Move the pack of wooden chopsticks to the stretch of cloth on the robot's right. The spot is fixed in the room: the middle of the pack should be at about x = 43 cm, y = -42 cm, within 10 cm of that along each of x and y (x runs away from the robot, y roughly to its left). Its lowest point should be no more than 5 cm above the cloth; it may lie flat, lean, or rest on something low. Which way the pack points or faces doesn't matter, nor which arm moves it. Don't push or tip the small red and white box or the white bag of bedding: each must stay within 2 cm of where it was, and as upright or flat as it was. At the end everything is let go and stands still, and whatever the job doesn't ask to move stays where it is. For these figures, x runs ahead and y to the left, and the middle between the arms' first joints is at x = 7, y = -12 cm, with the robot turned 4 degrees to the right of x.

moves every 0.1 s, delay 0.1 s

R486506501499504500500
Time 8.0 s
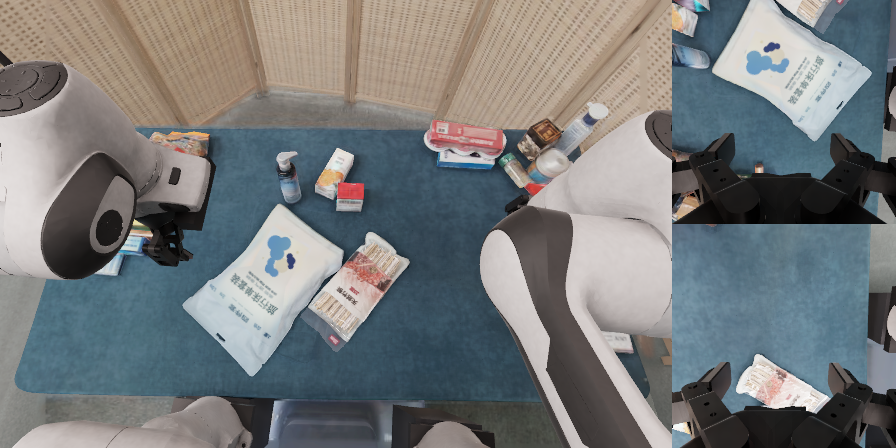C568 R565642289500600502489502401085e553558170 L441640303503600503492503400085e428558182

R473511503498507499500
R464517505498508499500
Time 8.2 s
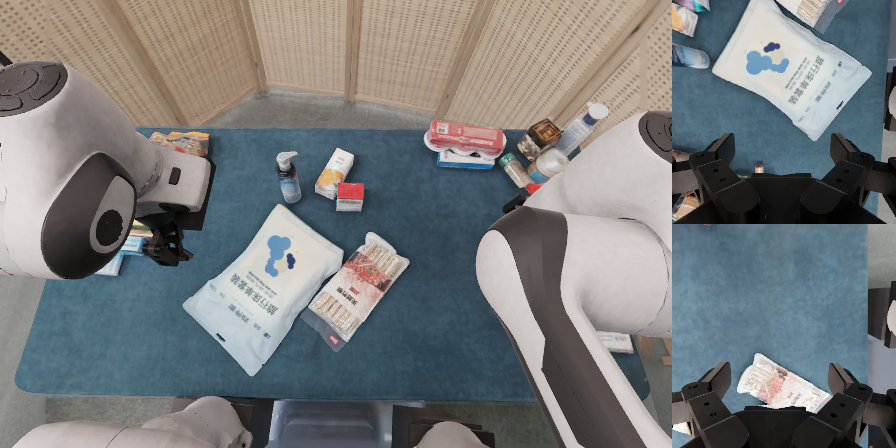C568 R560644289500600500484500401085e553557171 L441640303503600503492503400085e428558182

R466517506500508500500
R470516504500508501500
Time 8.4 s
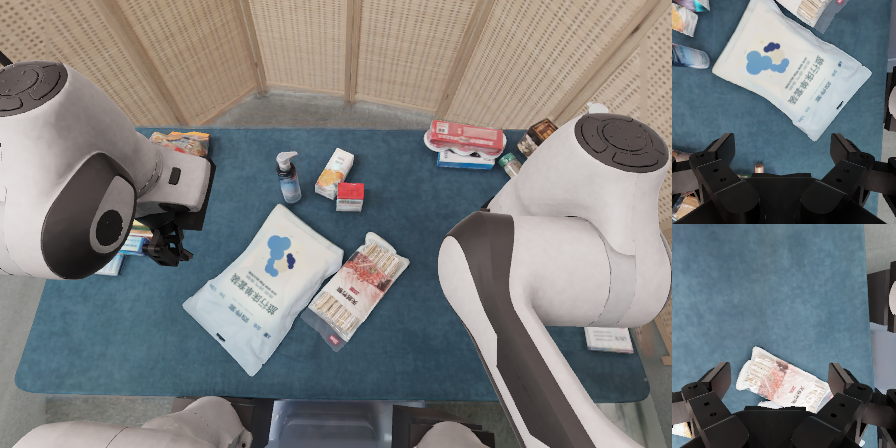C568 R551648291500600500476500403085e553556174 L441640303503600503492503400085e428558182

R470517503500508500500
R469519504500508500500
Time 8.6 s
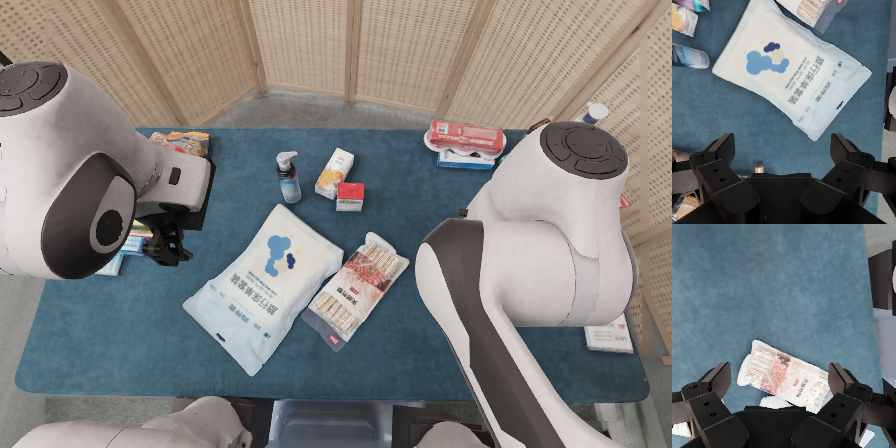C568 R545652291500600500471500404085e552555176 L441640303503600503492503400085e428558182

R470521505500509500500
R472522504500509500500
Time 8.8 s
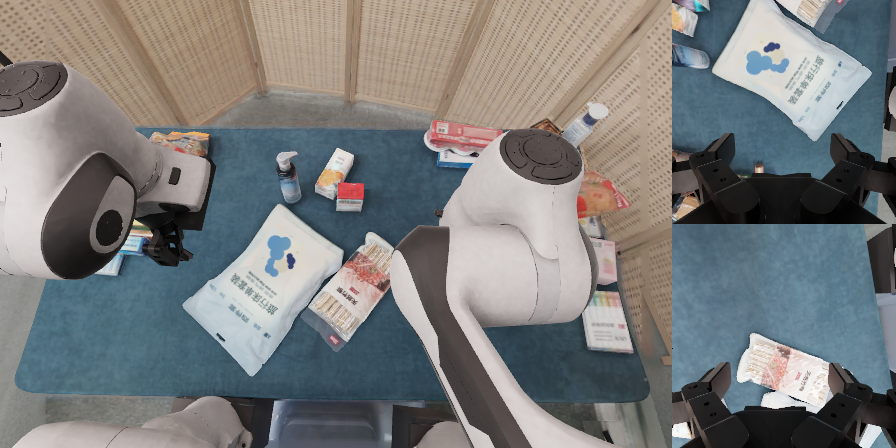C568 R540655292500600500466500406085e551555178 L441640303503600503492503400085e428558182

R473523504500508500500
R473524504500508500500
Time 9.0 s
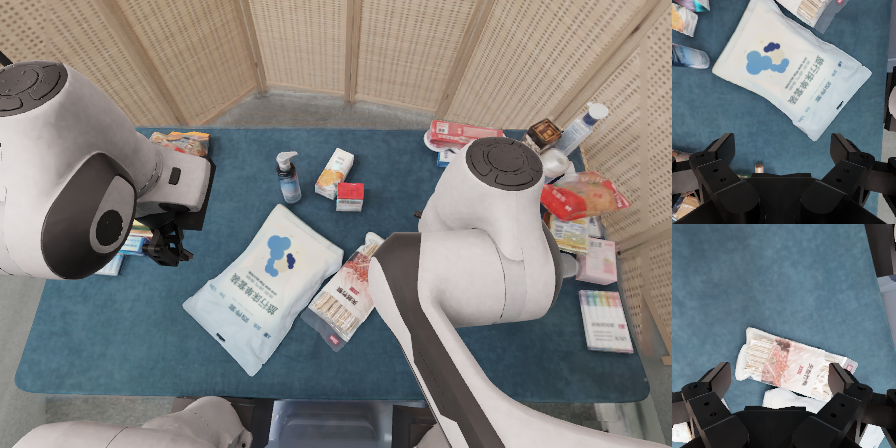C568 R534660293500600500460500408085e551553182 L441640303503600503492503400085e428558182

R475526503500508500500
R476527504500507500500
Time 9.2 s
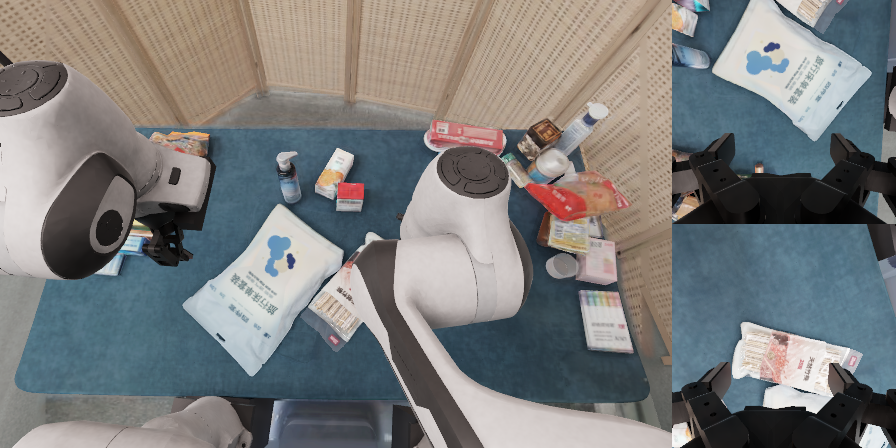C568 R528666293500600499454500411085e549552188 L441640303503600503492503400085e428558182

R478528503500507500500
R480530503500508500500
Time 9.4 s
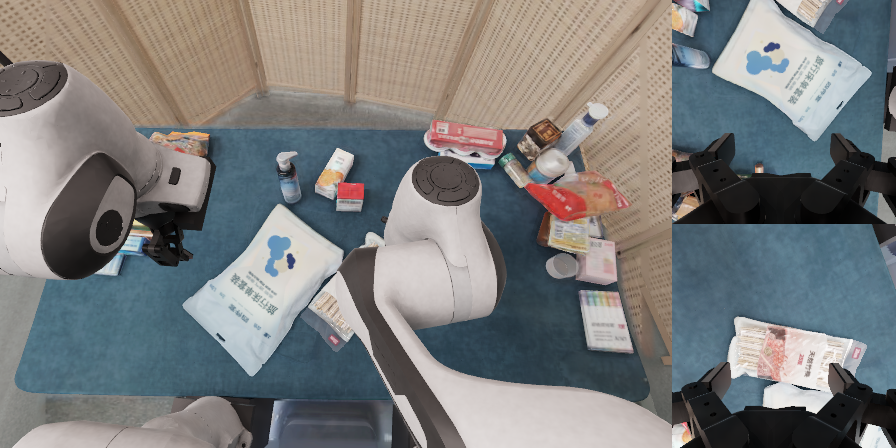C568 R524672294500600499449500414085e549551194 L441640303503600503492503400085e428558182

R481531503501508500500
R483532503501507500500
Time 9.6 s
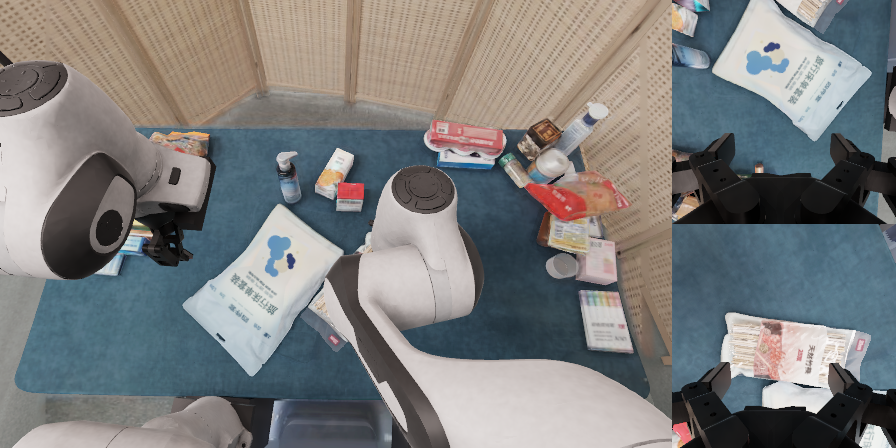C568 R521677294500600500445500417085e548550199 L441640303503600503492503400085e428558182

R486532503500507500500
R488533503500507500500
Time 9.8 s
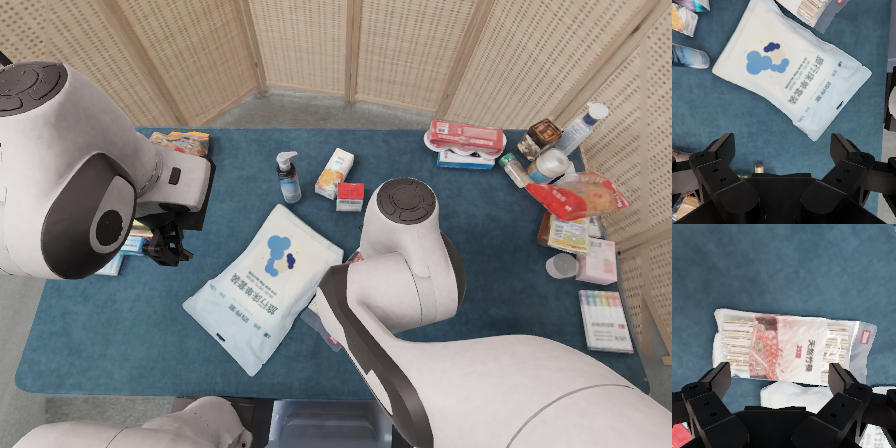C568 R517686294500600500440500420085e547550208 L441640303503600503492503400085e428558182

R490531504500506500500
R493520502500503500500
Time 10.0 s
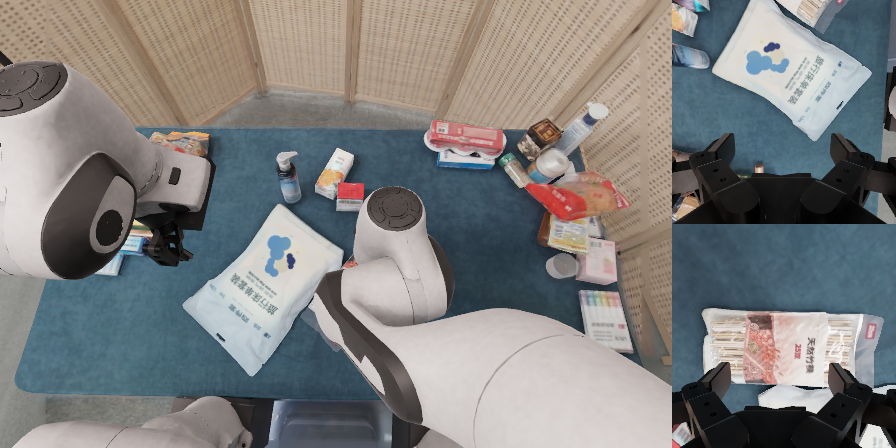C568 R515691295500600500437500422085e547550213 L441640303503600503492503400085e428558182

R496515502
R497514502
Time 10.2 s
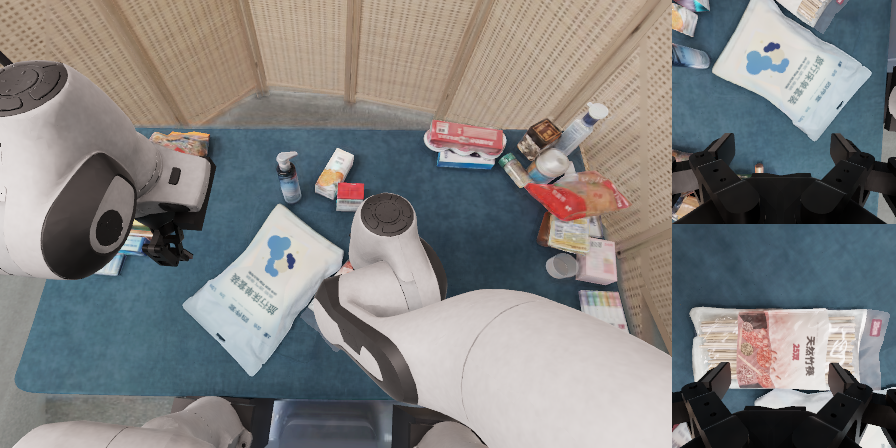C568 R514693295500600500436500423085e547551218 L441640303503600503492503400085e428558182

R496518501
R497515501500501500500
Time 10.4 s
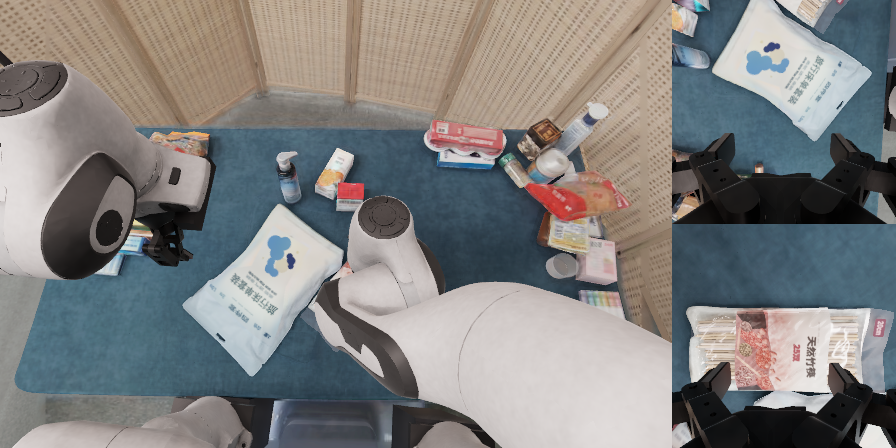C568 R513698295500600499436499423085e547552223 L441640303503600503492503400085e428558182

R499509502
R498507501
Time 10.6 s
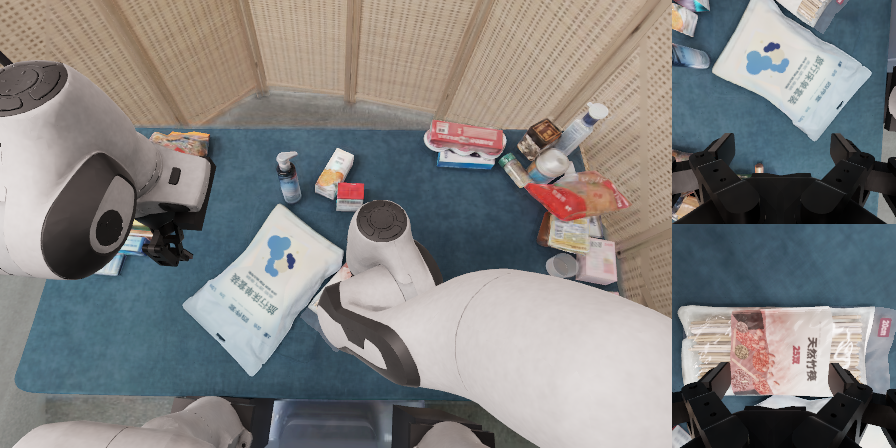C568 R513699295500600500436500423085e547552225 L441640303503600503492503400085e428558182

R498508501
R498508501
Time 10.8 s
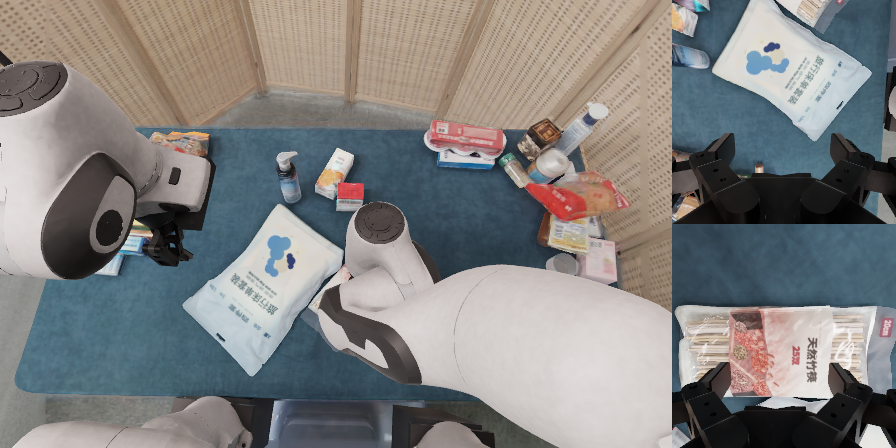C568 R513701295500600500436500423085e548552227 L441640303503600503492503400085e428558182

R499508502
R499507501
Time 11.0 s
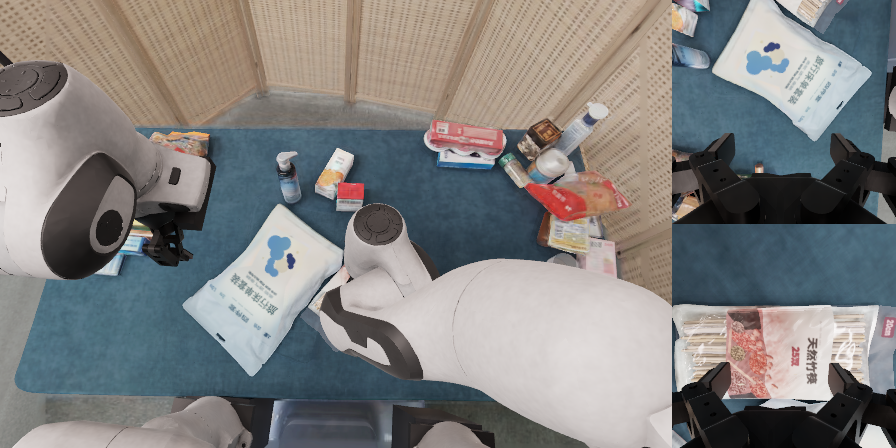C568 R513702295500600500436500423085e548553229 L441640303503600503492503400085e428558182

R499504501
hold
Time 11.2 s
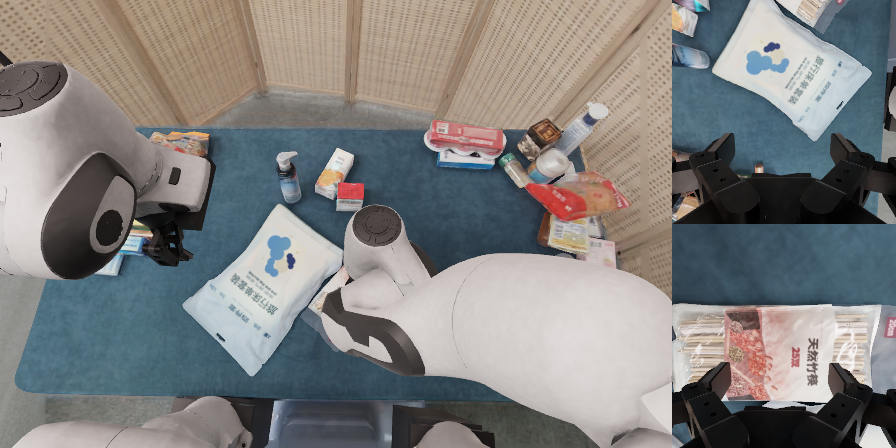C568 R512703295500600499436500423085e548553230 L441640303503600503492503400085e428558182

hold
hold
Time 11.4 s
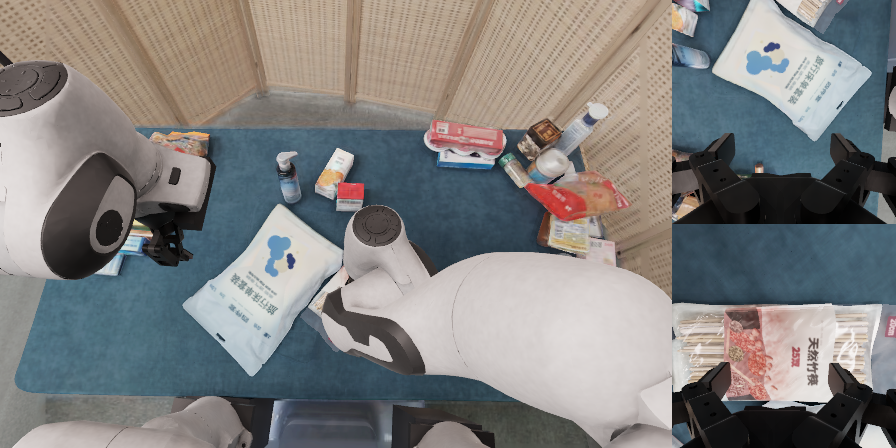C568 R512703295500600500436500423085e548554231 L441640303503600503492503400085e428558182

hold
R499511502
R498521503
R497529504
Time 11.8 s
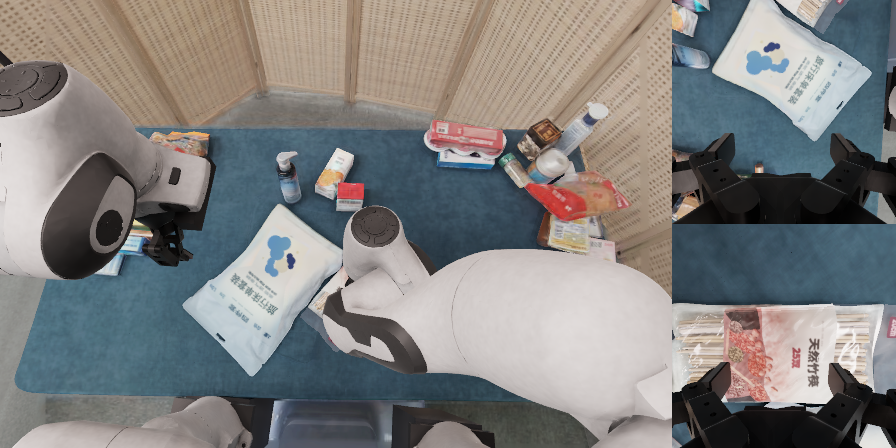C568 R512707295500600499436500423085e549555235 L441640303503600503492503400085e428558182

R499527503
R499517502
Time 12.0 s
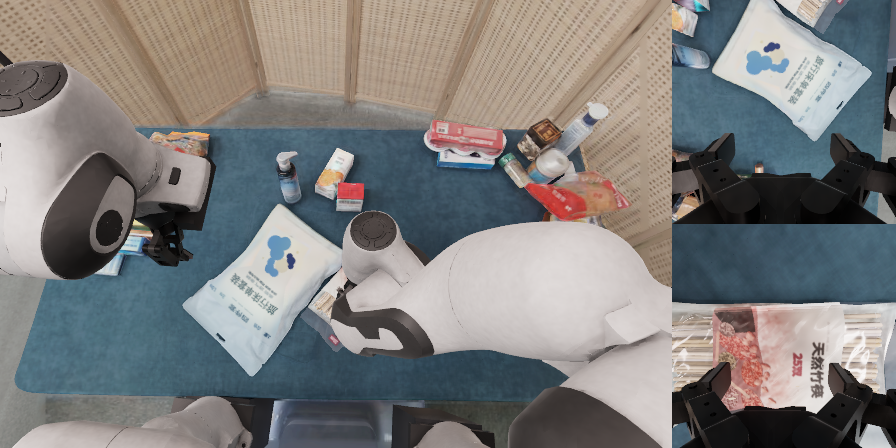C568 R512713296500600499436499423085e549558242 L441640303503600503492503400085e428558182

R499511501
R500507502
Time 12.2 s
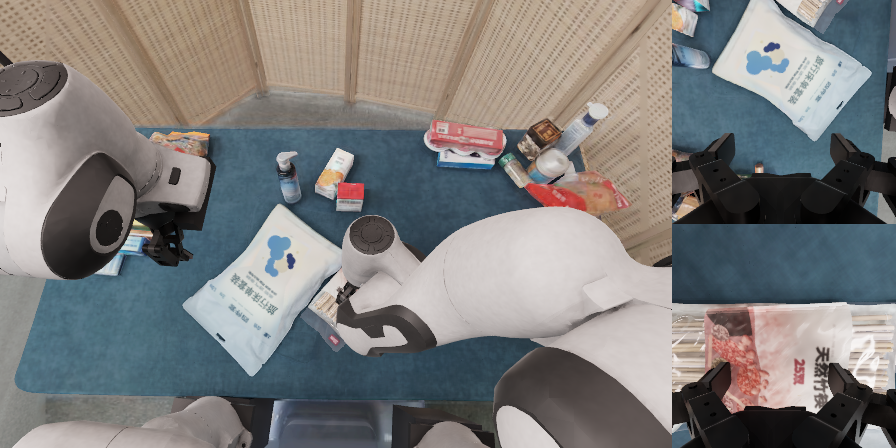C568 R512715296500600499436500423085e549559245 L441640303503600503492503400085e428558182

R500509502
R503507501
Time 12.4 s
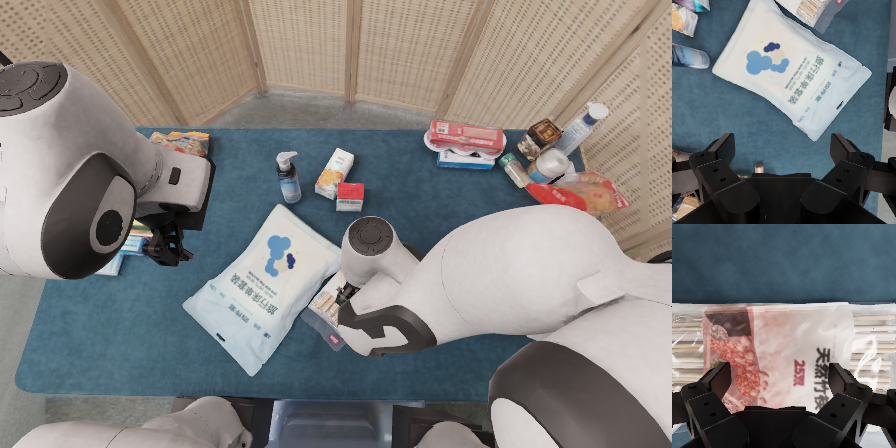C568 R512716296500600500436500423085e548560246 L441640303503600503492503400085e428558182

R507504501
R515503501
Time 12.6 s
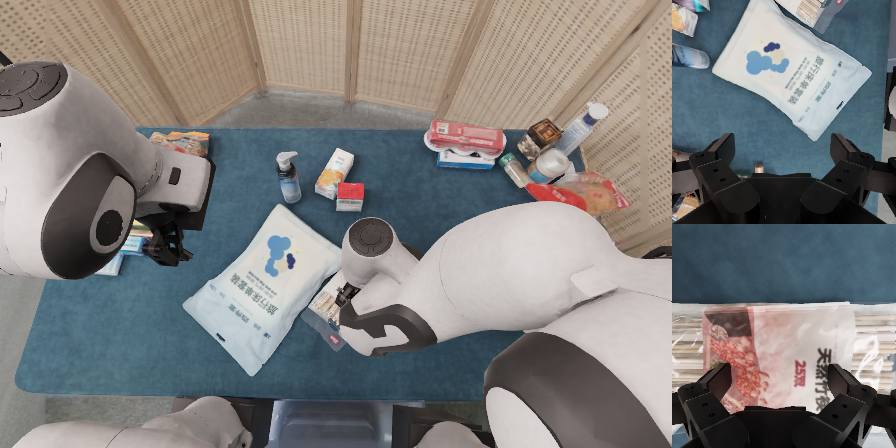C568 R512717296500600500436500423085e548560246 L441640303503600503492503400085e428558182

R522503501
R532503501
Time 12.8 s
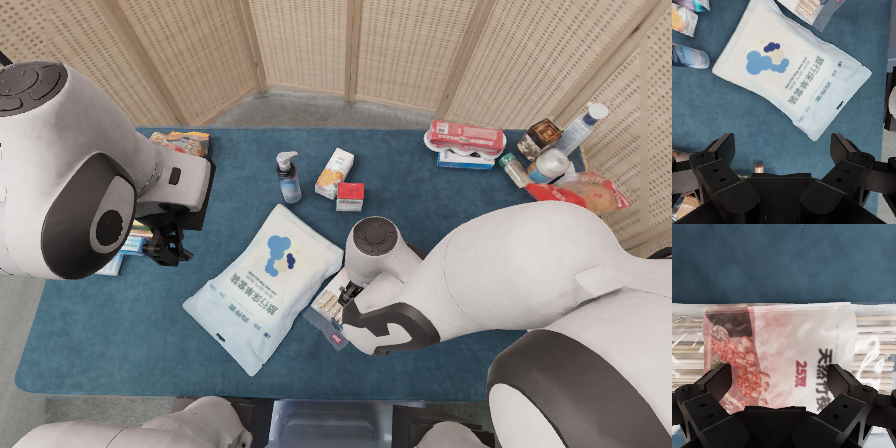C568 R516717297500600500436500423085e550560246 L441640303503600503492503400085e428558182

R537502501
R530501501
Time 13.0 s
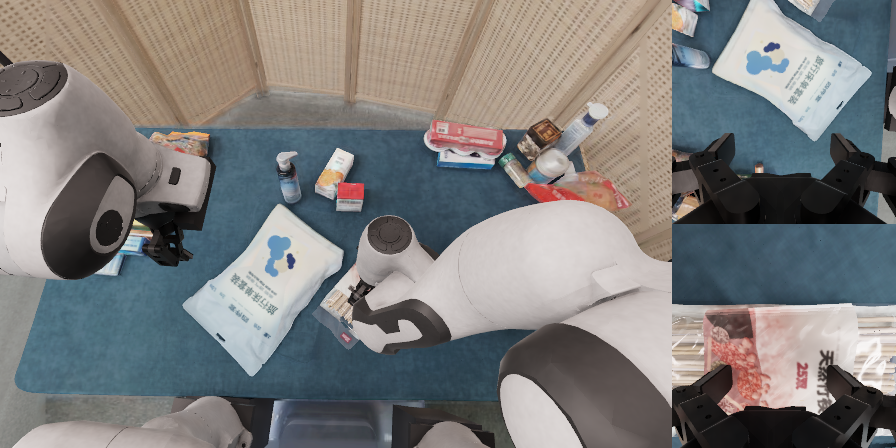C568 R523717298500600500436500423085e552560246 L441640303503600503492503400085e428558182

R528501501
R530501501
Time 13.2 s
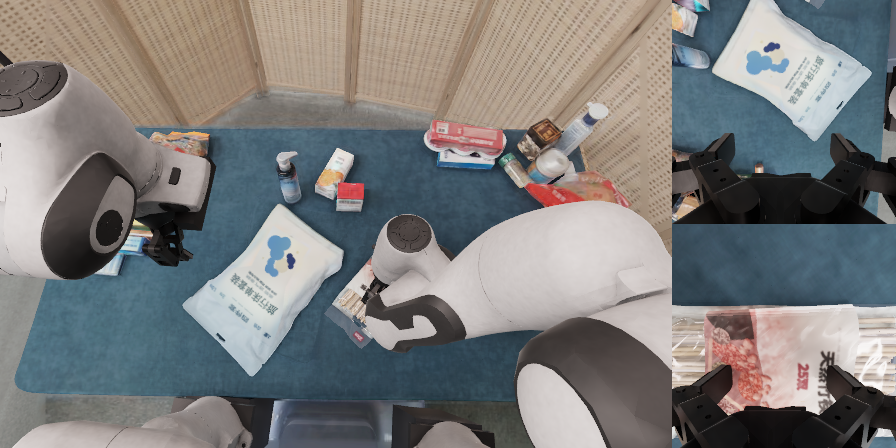C568 R530717298500600500436500423085e555559245 L441640303503600503492503400085e428558182

R530501500
R531502501
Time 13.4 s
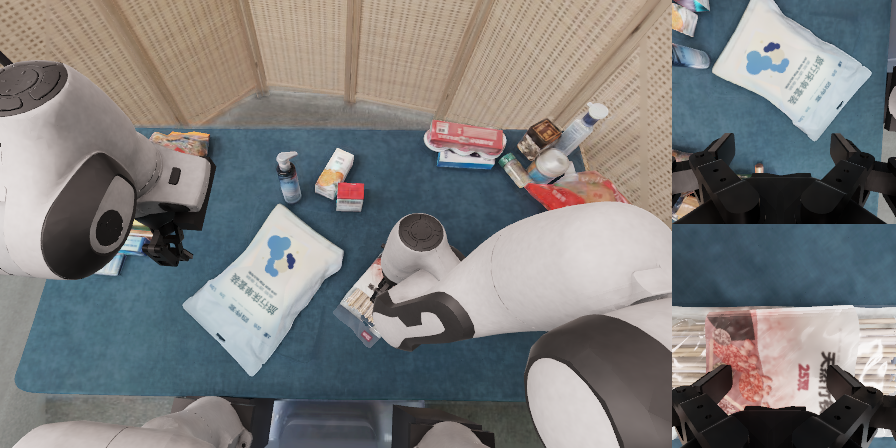C568 R536717299500600500436500423085e556559245 L441640303503600503492503400085e428558182

R530502501
R528501501
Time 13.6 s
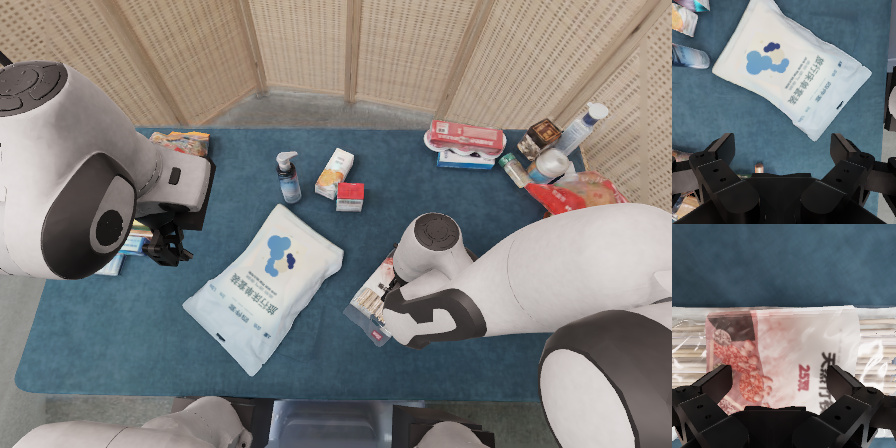C568 R540717299500600500436500423085e559559245 L441640303503600503492503400085e428558182

R531501501
R530501501
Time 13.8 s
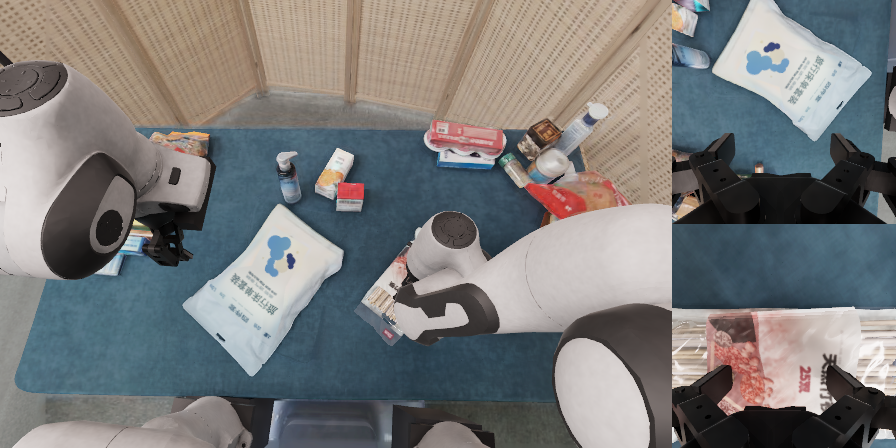C568 R546717299500600500436500423085e561559244 L441640303503600503492503400085e428558182

R528501501
R530501501
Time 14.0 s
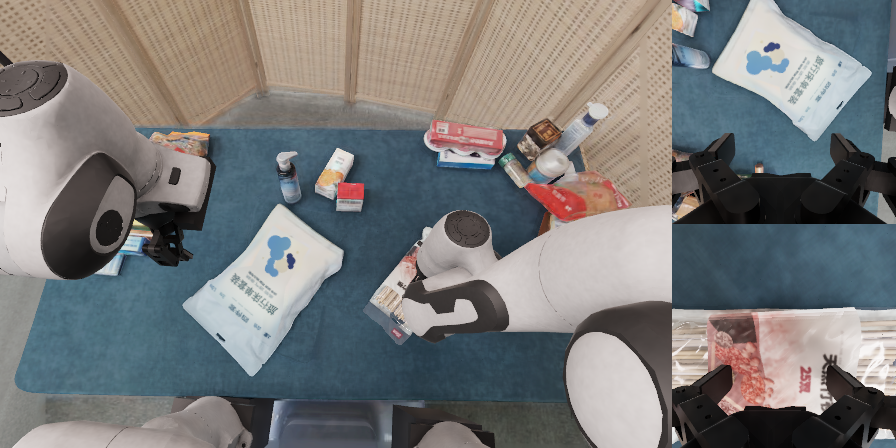C568 R554717300500600500436500423085e564559244 L441640303503600503492503400085e428558182

R526501501
R527502502
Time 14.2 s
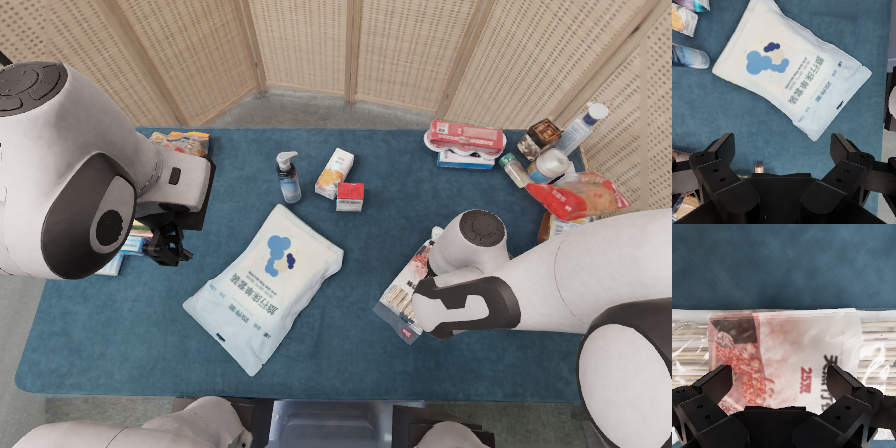C568 R558717300500600500436500423085e565559243 L441640303503600503492503400085e428558182

R517502501
R511502500
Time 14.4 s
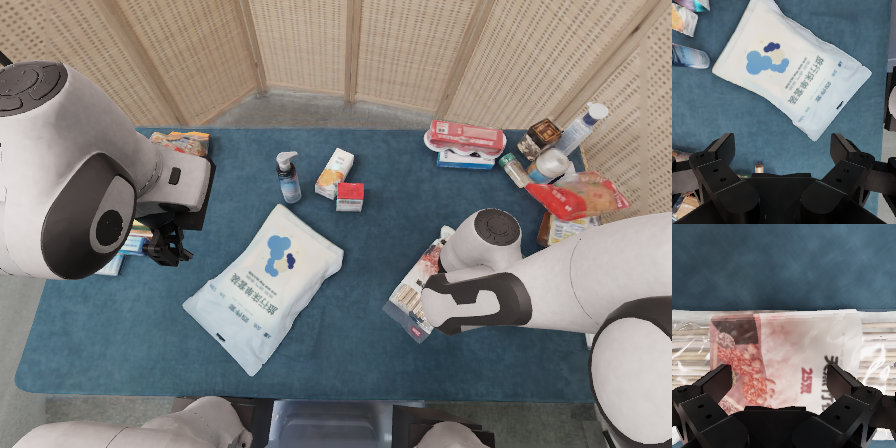C568 R563717301500600500436500423085e566559243 L441640303503600503492503400085e428558182

R511502500
R515502500
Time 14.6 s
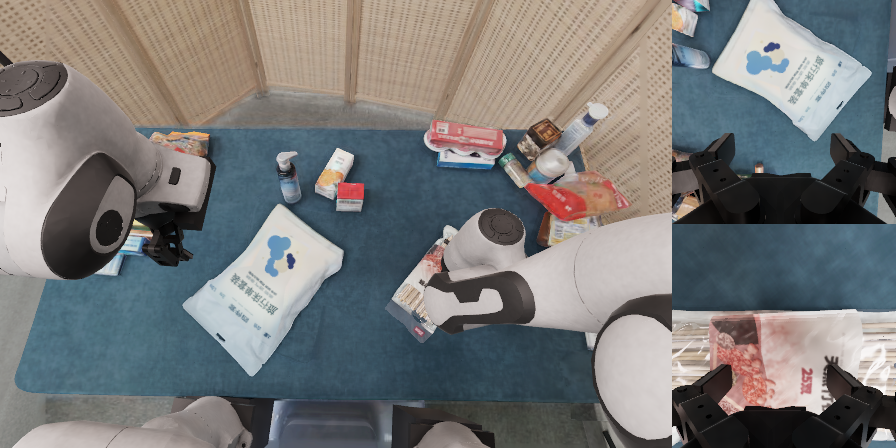C568 R564717301500600500436500423085e567559243 L441640303503600503492503400085e428558182

R513502500
R509502499
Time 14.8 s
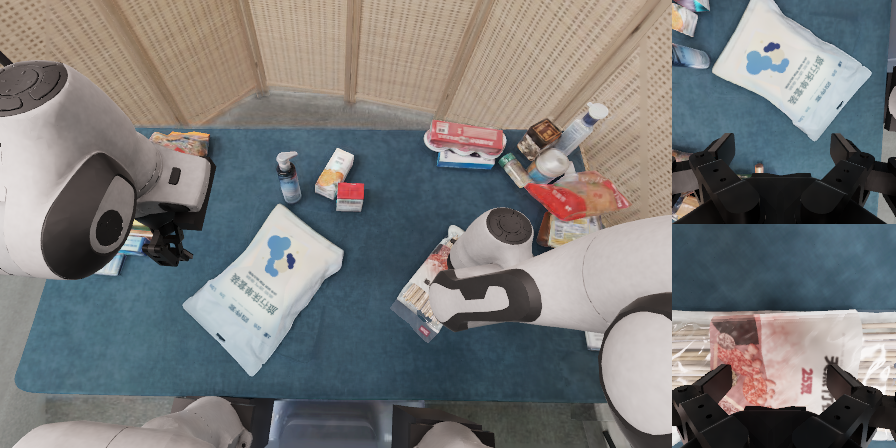C568 R567717301500600500436500423085e568559243 L441640303503600503492503400085e428558182

R508502500
R509502500
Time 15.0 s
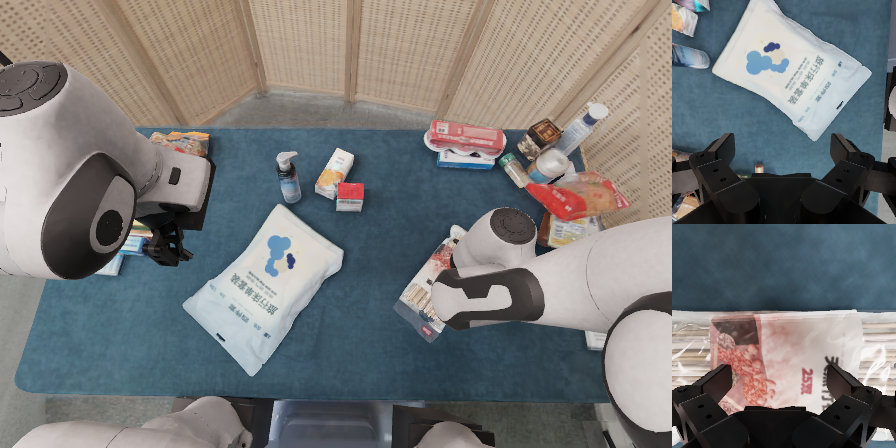C568 R568717301500600500436500423085e569559243 L441640303503600503492503400085e428558182

R509502500
R508502500
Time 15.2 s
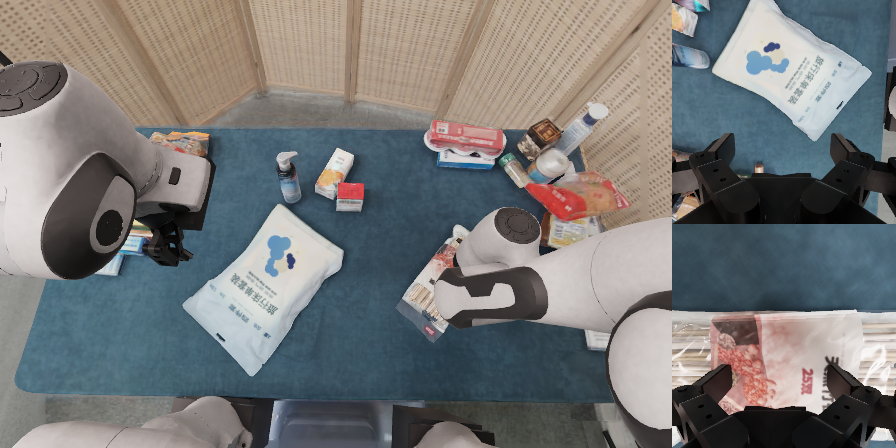C568 R570717301500600500436500423085e569559243 L441640303503600503492503400085e428558182

R505502499
R502502499
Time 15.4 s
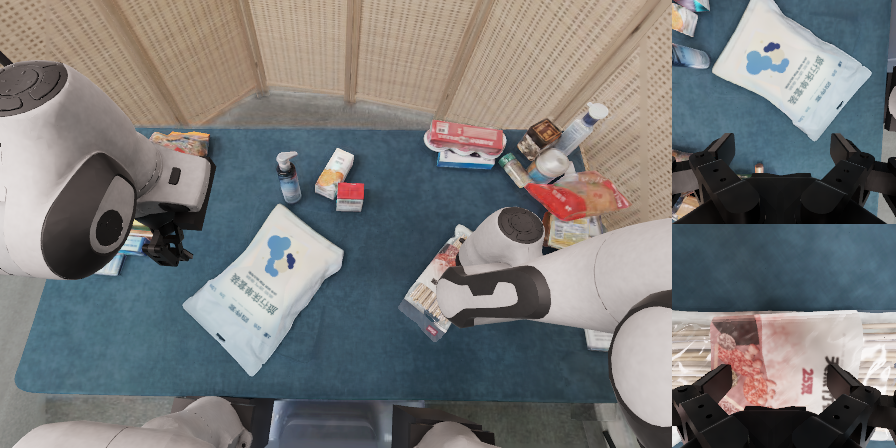C568 R571717301500600500436500423085e570559243 L441640303503600503492503400085e428558182

R500502499
R500502499
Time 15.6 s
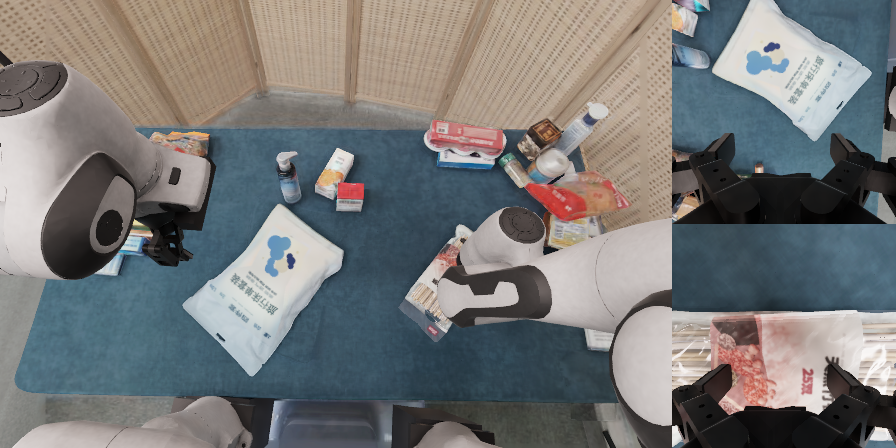C568 R571717301500600500436500423085e570559243 L441640303503600503492503400085e428558182

R500502499
R500502499
R500502499
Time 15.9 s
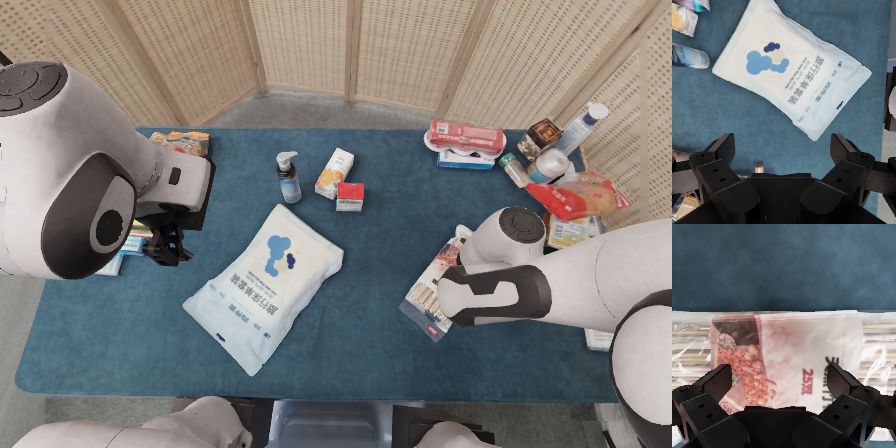C568 R571717301500600500436500423085e570559243 L441640303503600503492503400085e428558182

R500502499
R500502499
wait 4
R500488499
R500474499
R501454499
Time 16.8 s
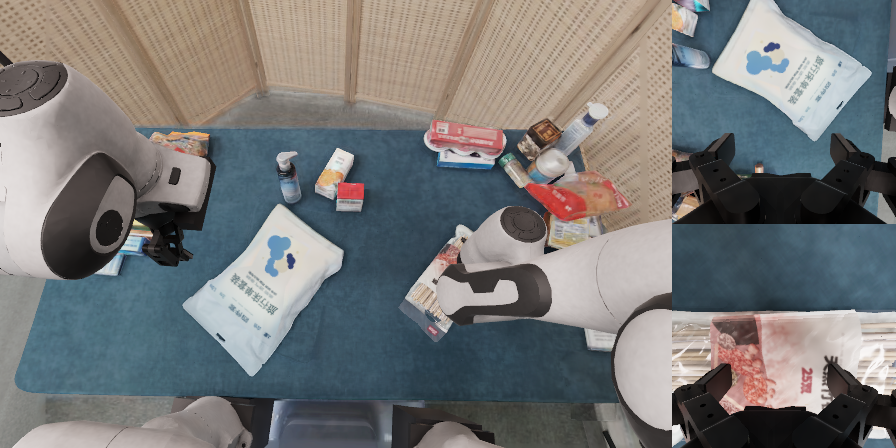C568 R572710302500600500436500423085e566556236 L441640303503600503492503400085e428558182

R500446499
R498448498
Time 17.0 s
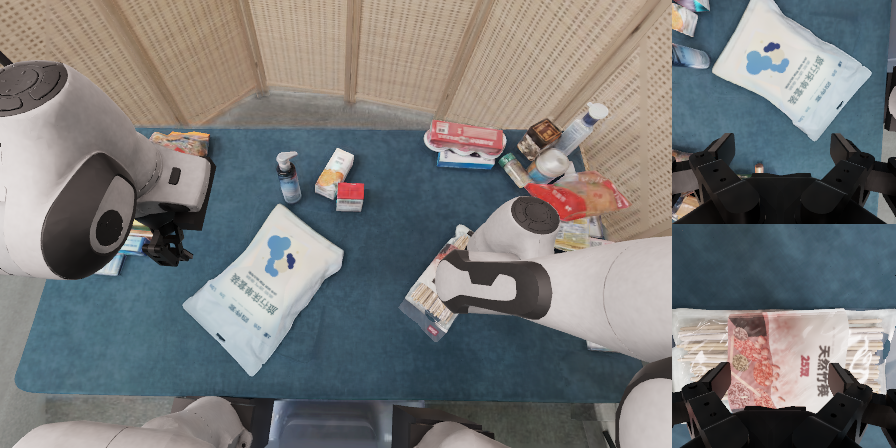C568 R572702302500600500436500423085e561553228 L441640303503600503492503400085e428558182

R498452499
R500474499
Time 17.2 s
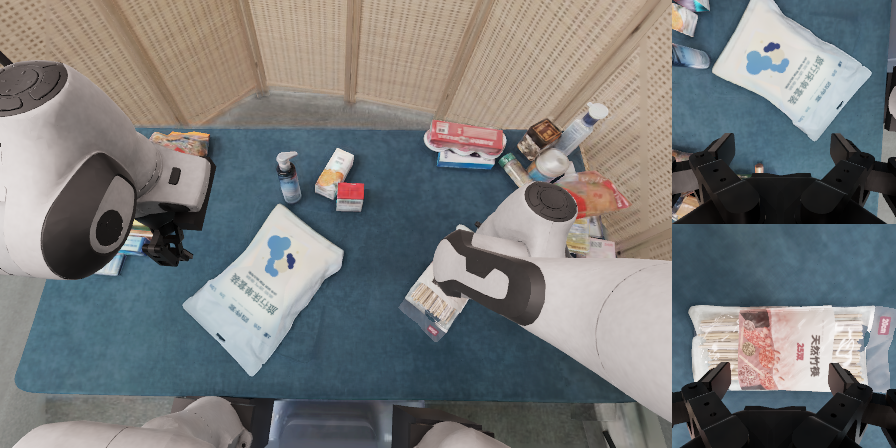C568 R571692301500600500436500423085e554550219 L441640303503600503492503400085e428558182

R500492500
R500505500
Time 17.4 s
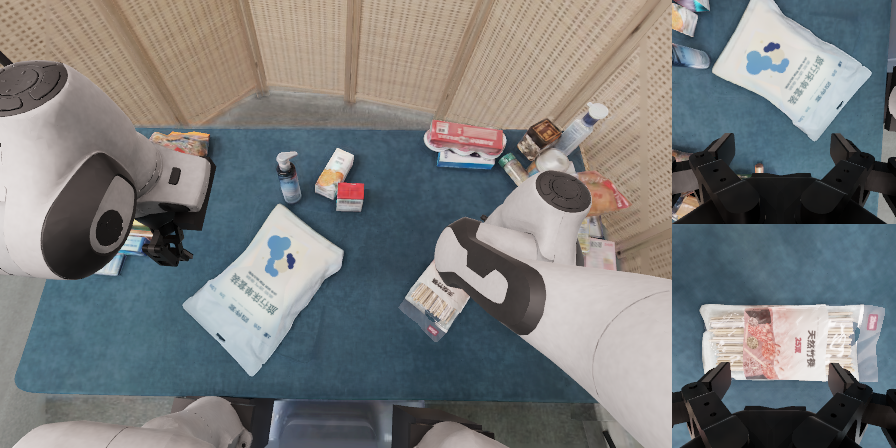C568 R571689301500600499436499423085e552550216 L441640303503600503492503400085e428558182

R501502501
R501497501
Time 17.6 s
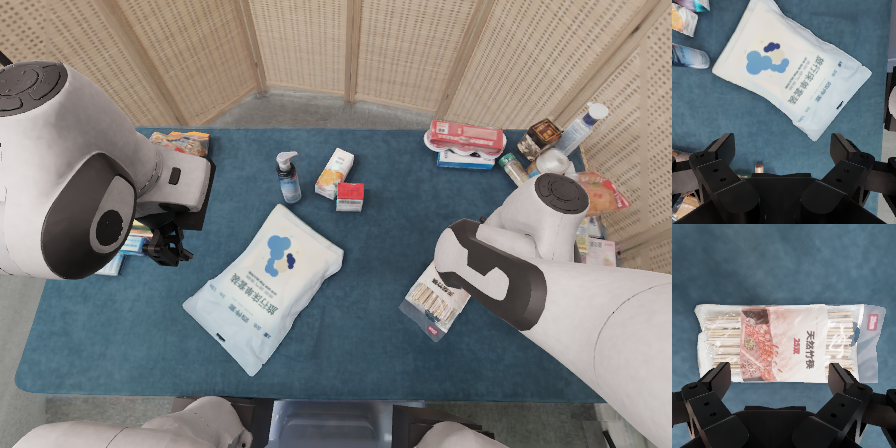C568 R571690301500600500436499423085e552550216 L441640303503600503492503400085e428558182

hold
hold
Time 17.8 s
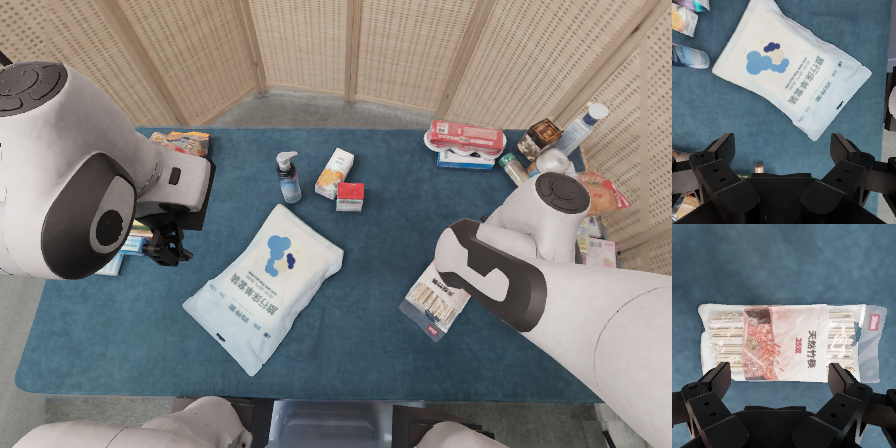C568 R571689301500600500436500423085e552550216 L441640303503600503492503400085e428558182

hold
hold
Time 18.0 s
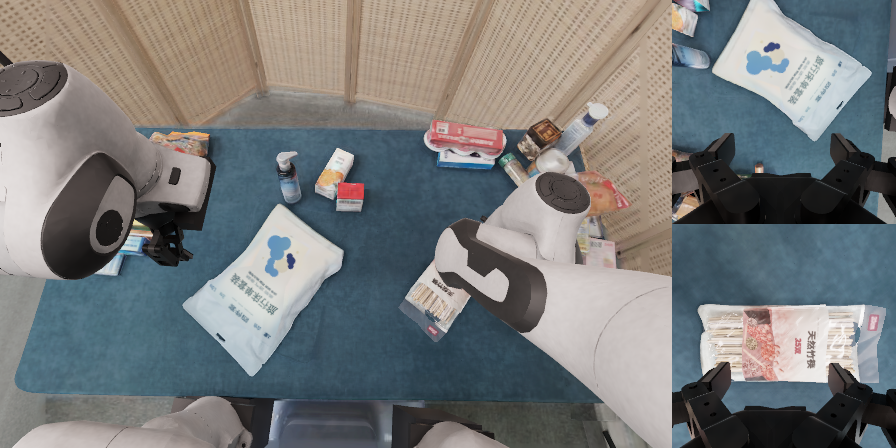C568 R571690301500600499436500423085e552550216 L441640303503600503492503400085e428558182

hold
hold
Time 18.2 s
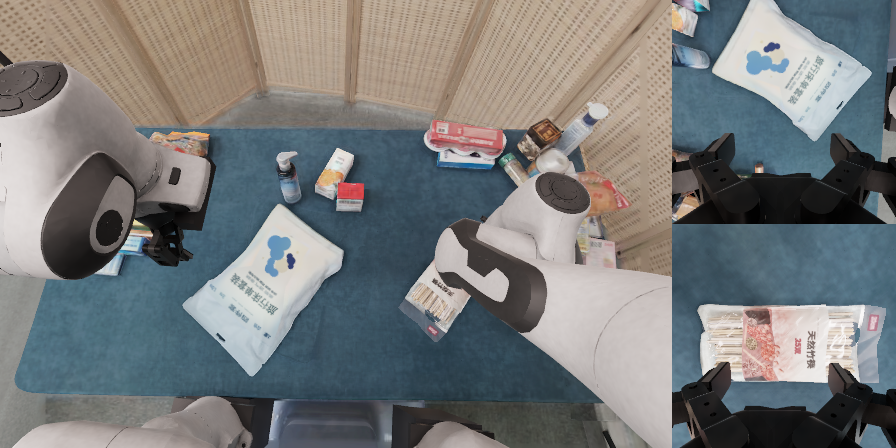C568 R571690301500600499436500423085e552550216 L441640303503600503492503400085e428558182

hold
hold
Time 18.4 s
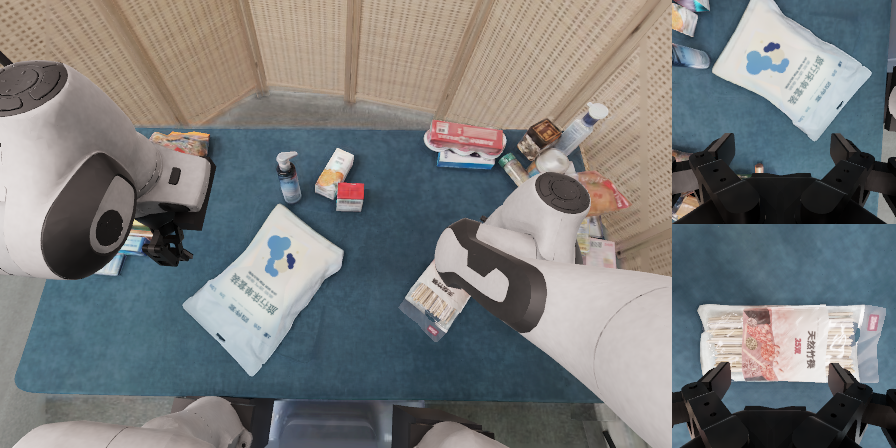C568 R571690301500600500436500423085e552550216 L441640303503600503492503400085e428558182

hold
hold
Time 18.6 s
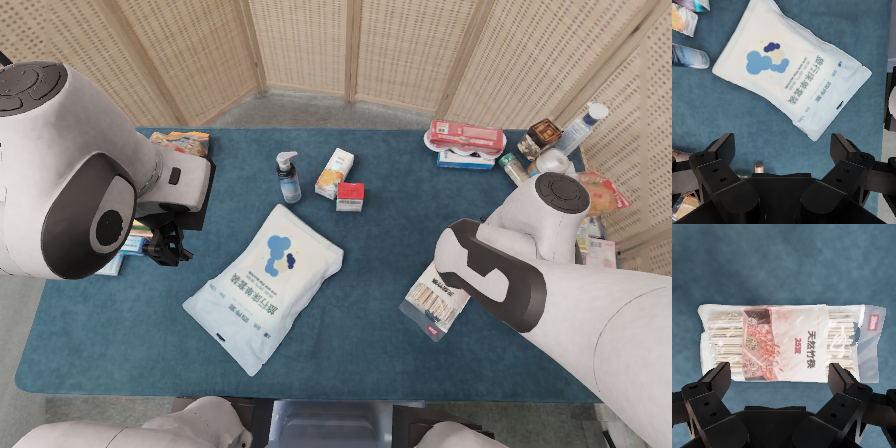C568 R571690301500600500436500423085e552550216 L441640303503600503492503400085e428558182

hold
hold
